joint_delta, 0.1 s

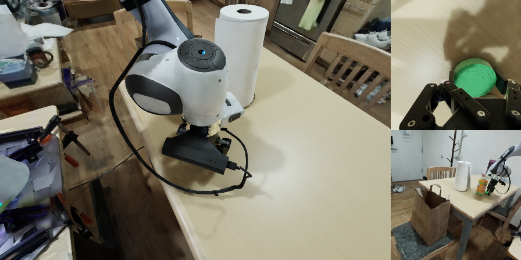R joints -10 26 -9 -128 32 155 -87, 527 -178 9, 12 11 -99, -66 75 0, 69. Camera 352 -438 487, 31 56 -77, 88 -48 1

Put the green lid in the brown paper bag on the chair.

R507476490486487488510460
